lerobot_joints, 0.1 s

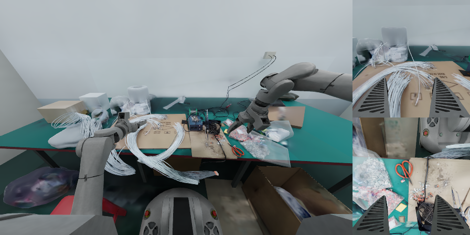R joints 21 -78 -84 -98 -32 67 61, 392 -376 165, 31 0 -95, -1 100 0, 119. L joints 72 6 -13 -135 -4 64 -10, 499 318 180, 94 1 -35, 1 -100 0, 118. Base. Camera -118 23 573, 86 1 -50, 0 -100 -1
{"right_j1.pos": 20.6, "right_j2.pos": -77.6, "right_j3.pos": -84.3, "right_j4.pos": -97.7, "right_j5.pos": -32.3, "right_j6.pos": 67.4, "right_j7.pos": 61.1, "right_grip.pos": 99, "left_j1.pos": 72.4, "left_j2.pos": 6.1, "left_j3.pos": -12.9, "left_j4.pos": -135.2, "left_j5.pos": -4.0, "left_j6.pos": 63.9, "left_j7.pos": -10.2, "left_grip.pos": 99, "forward.pos": 0.0, "left.pos": 0.0, "turn_left.pos": 0.0}

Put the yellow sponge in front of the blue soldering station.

{"right_j1.pos": 20.6, "right_j2.pos": -77.6, "right_j3.pos": -84.3, "right_j4.pos": -97.7, "right_j5.pos": -32.3, "right_j6.pos": 67.4, "right_j7.pos": 61.1, "right_grip.pos": 99, "left_j1.pos": 72.4, "left_j2.pos": 6.1, "left_j3.pos": -12.9, "left_j4.pos": -135.2, "left_j5.pos": -3.9, "left_j6.pos": 63.9, "left_j7.pos": -10.2, "left_grip.pos": 99, "forward.pos": 9.3, "left.pos": 4.0, "turn_left.pos": 0.0}
